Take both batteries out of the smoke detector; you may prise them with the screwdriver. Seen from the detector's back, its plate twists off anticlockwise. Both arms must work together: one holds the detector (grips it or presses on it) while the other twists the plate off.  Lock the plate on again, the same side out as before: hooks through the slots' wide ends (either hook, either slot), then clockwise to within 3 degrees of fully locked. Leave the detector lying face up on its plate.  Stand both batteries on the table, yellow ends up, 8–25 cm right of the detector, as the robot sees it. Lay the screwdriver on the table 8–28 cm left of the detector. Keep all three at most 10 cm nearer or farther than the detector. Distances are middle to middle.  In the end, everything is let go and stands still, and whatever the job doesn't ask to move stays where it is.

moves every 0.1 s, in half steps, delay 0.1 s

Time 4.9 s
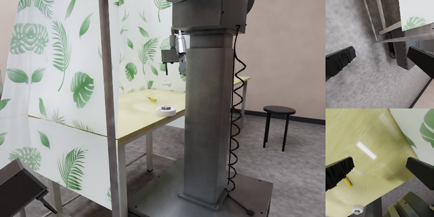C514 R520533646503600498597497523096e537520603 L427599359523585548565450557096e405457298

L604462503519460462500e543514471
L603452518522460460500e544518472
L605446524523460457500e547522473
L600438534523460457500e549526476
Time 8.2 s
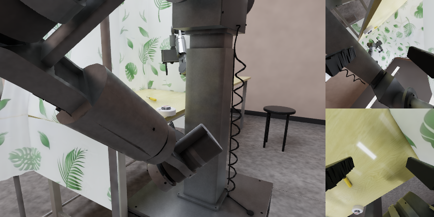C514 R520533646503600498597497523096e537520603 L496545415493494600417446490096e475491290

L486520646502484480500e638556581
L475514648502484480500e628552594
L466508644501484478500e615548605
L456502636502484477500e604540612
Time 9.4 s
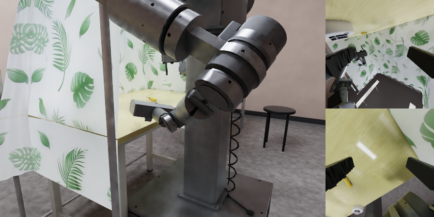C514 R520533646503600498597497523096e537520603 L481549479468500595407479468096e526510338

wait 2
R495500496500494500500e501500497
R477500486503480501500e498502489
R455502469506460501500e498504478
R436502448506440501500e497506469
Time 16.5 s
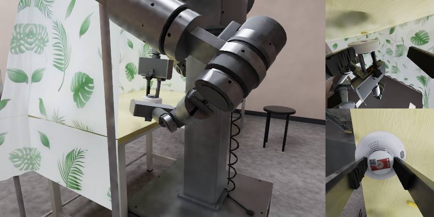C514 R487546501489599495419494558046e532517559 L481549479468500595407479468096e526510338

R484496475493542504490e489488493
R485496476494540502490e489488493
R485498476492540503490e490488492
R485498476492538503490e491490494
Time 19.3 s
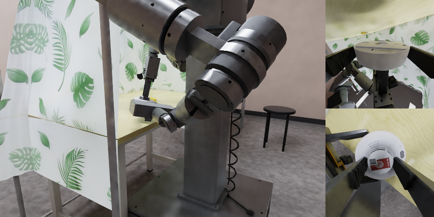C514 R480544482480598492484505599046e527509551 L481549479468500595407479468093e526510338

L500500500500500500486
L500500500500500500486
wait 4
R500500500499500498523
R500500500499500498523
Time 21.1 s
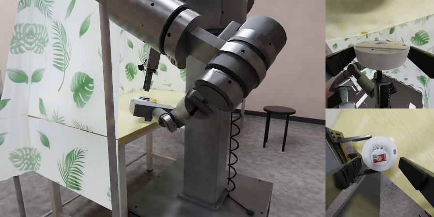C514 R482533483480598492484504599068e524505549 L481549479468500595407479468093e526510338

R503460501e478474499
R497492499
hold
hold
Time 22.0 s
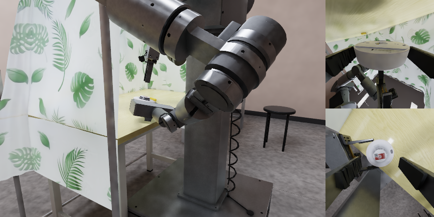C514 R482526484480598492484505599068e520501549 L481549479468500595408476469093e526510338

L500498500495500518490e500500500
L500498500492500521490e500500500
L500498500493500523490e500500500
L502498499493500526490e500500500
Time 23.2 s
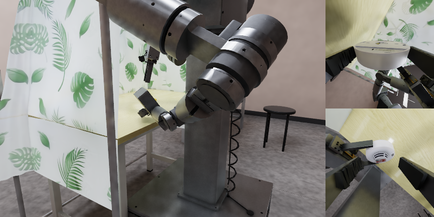C514 R482526484480598492484505599068e520501549 L481547479468500595446418481093e526510338

L501496502484500543490e500500500
L500496500484500543490e502498499
L502496499486500545490e502498499
L500498500484500546490e500500500
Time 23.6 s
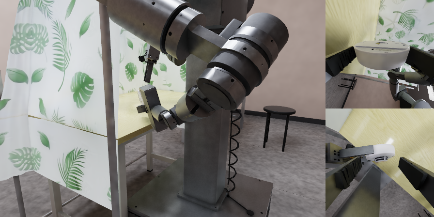C514 R482526484480598492484505599068e520501549 L481546479468500595477403492093e527509338

L500498500484500546490e500500500
L500496500485500547490e500500500
L500496500485500547490e500498500
L500496500485500547490e502498499
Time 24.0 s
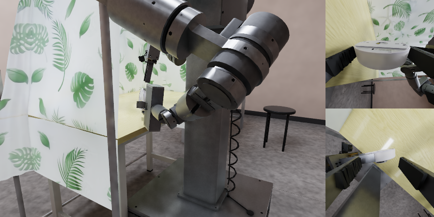C514 R482526484480598492484505599068e520501549 L481546479468500595514401505093e527509338

L500496500485500547490e502498499
L500496500484500546490e502498499
L500496500484500546490e502498499
L500498500484500546490e502498499
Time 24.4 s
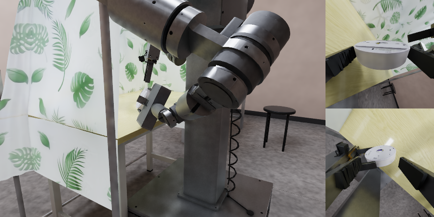C514 R482526484480598492484505599068e520501549 L481545479468500595549414516093e527509337

L500498500484500546490e500500500
L500496500486500545490e500500500
L500496500486500542490e500498500
L500496500486500542490e502498499
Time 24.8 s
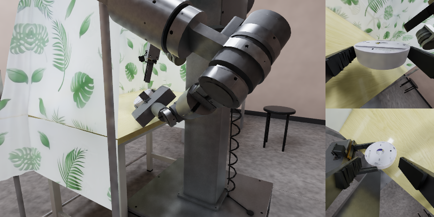C514 R482526484480598492484505599068e520501549 L481544479468500595575439525093e527508337

L500496500486500542490e502498499
L500498500487500539490e500500500
L502498499487500536490e500500500
L500498500489500535490e502498499
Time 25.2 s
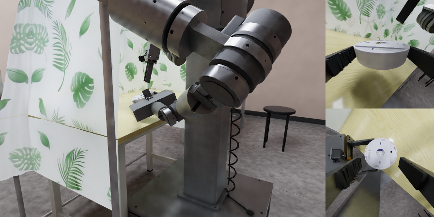C514 R482526484480598492484505599068e520501549 L481544479468500595590468530093e528508337

L500498500488500534490e500500500
L500498500489500531490e499500498
L500496500492500529490e500500500
L500498500491500527490e500500500
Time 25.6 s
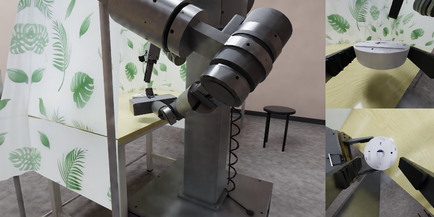C514 R482526484480598492484505599068e520501549 L481543479468500595595494532093e528508337

L500498500492500524490e502498499
L500498500492500521490e500500500
L500500500493500519490e500500500
L502498499495500515490e500500500
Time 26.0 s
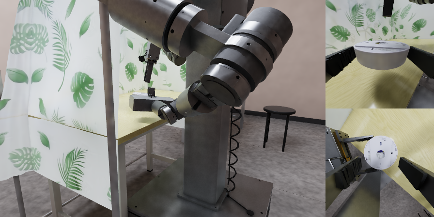C514 R482526484480598492484505599068e520501549 L481543480468500595594513531093e528508337

L500500500496500512490e500500500
L500500500498500508490e500500500
L500500500499500506490e500500500
Le500500500
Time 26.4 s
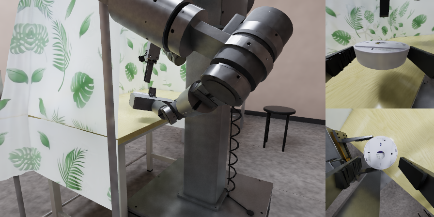C514 R482526484480598492484505599068e520501549 L481542479468500595593521531093e528508337

hold
hold
hold
hold
R497510499
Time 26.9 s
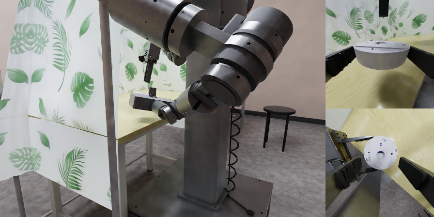C514 R482526484480598492484505599068e520501549 L481542479468500595593522531093e528508337

R496520500
R497522502
R497520499
R497518499
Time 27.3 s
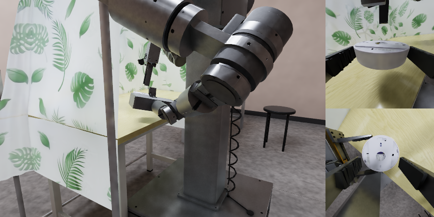C514 R481530483479598492484505599068e521502550 L481542479468500595593522531093e528508337

R498518501
R498516501
R498512501
R498510501
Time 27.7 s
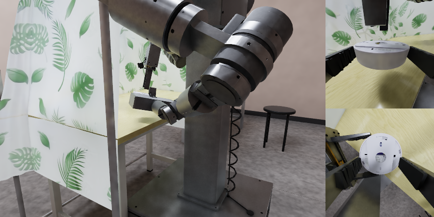C514 R481533483479598492484505599068e522504550 L481542479468500595593522531093e528508337

R497510499
R497510499
R498510501e495498508
R498508501e493498507
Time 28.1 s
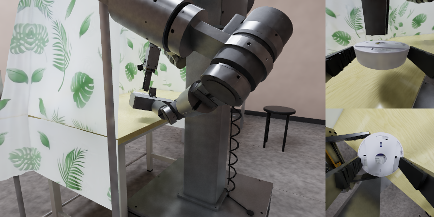C514 R480535483480598492484505599068e523505551 L481542479468500595593522531093e528508337

R498506501
R499506498
R497506499
R498506501
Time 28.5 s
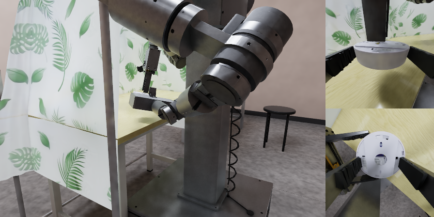C514 R480537483480598492484505599068e522505552 L481542479468500595593522531093e528508337

R500506500
R500506500
R498504501
R498504501
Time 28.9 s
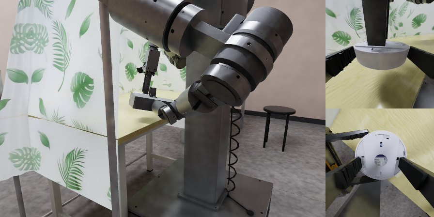C514 R480538483480598492484505599068e523505552 L481542479468500595593522531093e528508337

R500504500
R500504500
R498506501
R498506501
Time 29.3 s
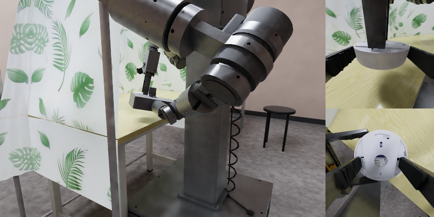C514 R480539483480598492484505599068e523505552 L481542479468500595593522531093e528508337

hold
R500502500
R499504498
hold
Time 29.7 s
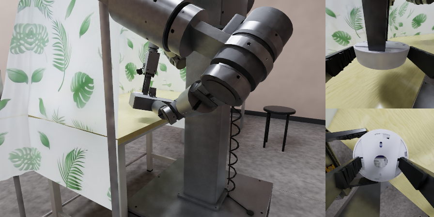C514 R480540483480598492484505599068e523506552 L481542479468500595593522531093e528508337

hold
hold
hold
R500500500500500500484
R500500500500500500484
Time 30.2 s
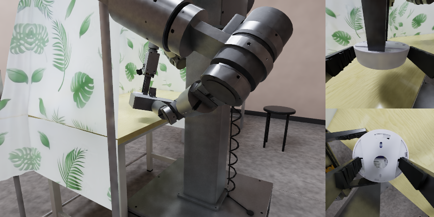C514 R479540483480598492484505599063e523506552 L481543479468500595593522531093e528508337

R500500500500500500494
R500500500500500500494
R500500500500500500494
R500500500502494499504
R500500500503488501500
R500500500504482502500
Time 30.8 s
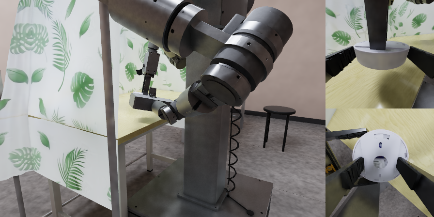C514 R479540483480598492481504598058e523505552 L481543479468500595593522531093e528508337

R500500500506476501500
R498500501506476501500
R499500503504478502500
R501500502503486501500
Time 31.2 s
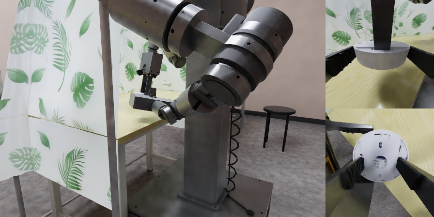C514 R479540483480598492464500593058e521504554 L481543479468500595593522531093e528508337

Re509506492
Re511508491
hold
hold
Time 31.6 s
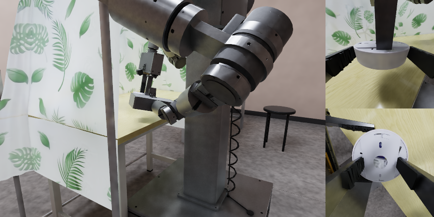C514 R479540483480598492460499592058e522505553 L481543479468500595593522531093e528508337

hold
R500496500
R500494500
R502492499500498500506
R503488501
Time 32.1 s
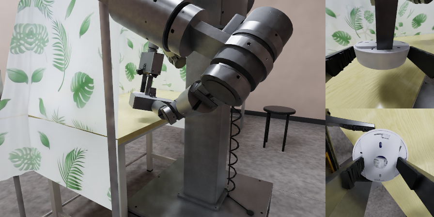C514 R480539483480598492460499592058e521504553 L481543479468500595592522531093e528508337

R501480513
R502474525
R499486517
R498498504
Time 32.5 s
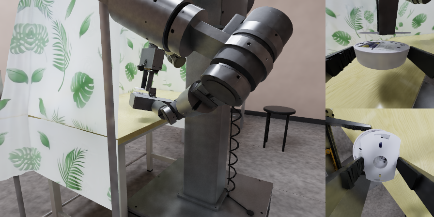C514 R480535486481598492460499591058e520504555 L481543479468500595592522531093e528508337

hold
hold
R497498511
R496500524
R495500527
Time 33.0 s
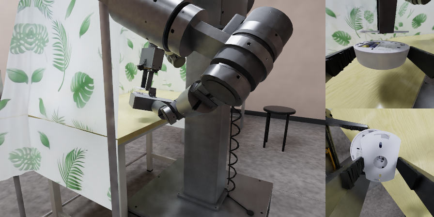C514 R480535488480598492460499591058e520504556 L481543479468500595592522531093e528508337

R495500527
R494500528
R494500525
R496502524
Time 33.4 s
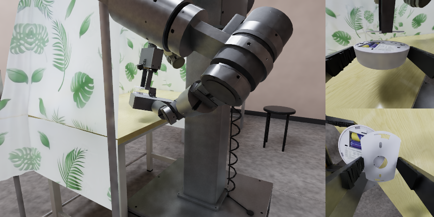C514 R479535494480598492460499591058e519505561 L481543479468500595592522531093e528508337

R495504527502500499500
R496506528502500496500
R495504527
R494504528501500497500
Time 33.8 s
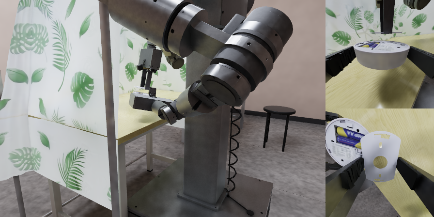C514 R478536499482598493459499591058e519506565 L481543479468500595592522531093e528508337

R494504525
R495506522502500496500
R496510524e505508508
R495510527501498497500e507512512
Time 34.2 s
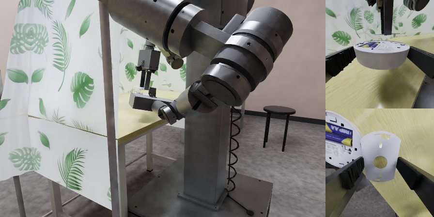C514 R477537505484599494459499591058e519507568 L481543479468500595592522531093e528508337

R497510525501498494500
R494510525
R495508522
R495510522502500496500
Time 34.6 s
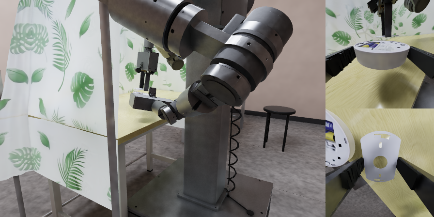C514 R476539510487599495458499591058e519508572 L481543479468500595592522531093e528508337

R496514524
R496514524501500497500
R496514524501500494500
R496514524
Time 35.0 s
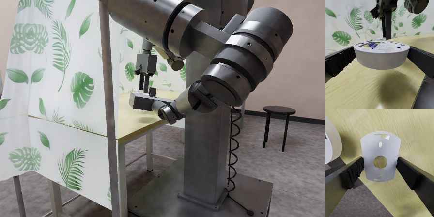C514 R475542515490599496458499591058e520509575 L481543479468500595592522531093e528508337

R494512520501498497500e508510505
R496514519e508510502
R497518518502500496500
R497518521
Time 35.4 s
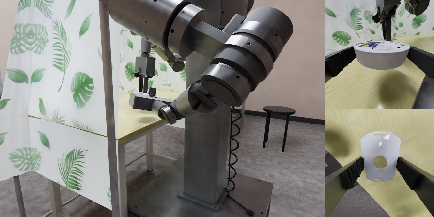C514 R474545520492600497457500590058e521511577 L481543479468500595592522531093e528508337

R496518519501500497500
R496520519501500494500
R497516518
R498518515501500497500
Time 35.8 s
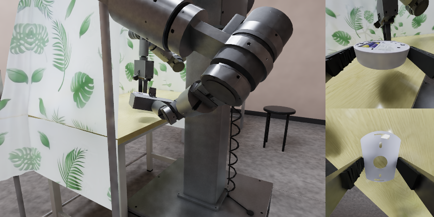C514 R473549524495600498457500590058e522512580 L481543479468500595592522531093e528508337

R498522515502498496500
R498524515
R497524514502500496500e511510498
R498524515e510510496
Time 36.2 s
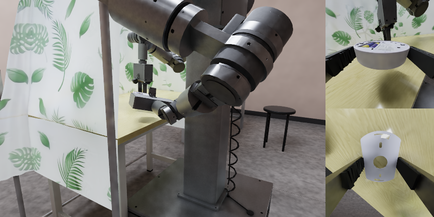C514 R473554527497600499457500590058e523513582 L481543479468500595592522531093e528508337

R499520510501500497500
R499522510
R500524507
R499526506501500497500
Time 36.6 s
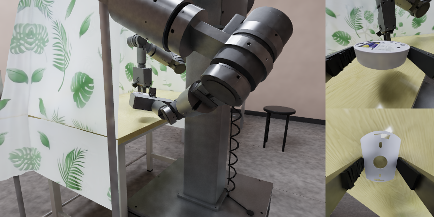C514 R472559530499600500457500590058e524515582 L481543479468500595592522531093e528508337

R499528506
R500528507
R502524506
R501520502
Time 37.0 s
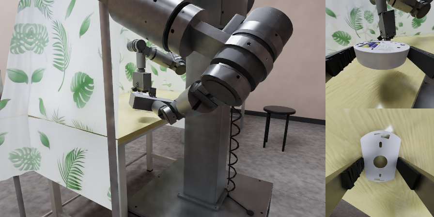C514 R472564531500600500457500590058e526516583 L481543479468500595592522531093e528508337

R500518500
R501512502
R501508502
R500506500
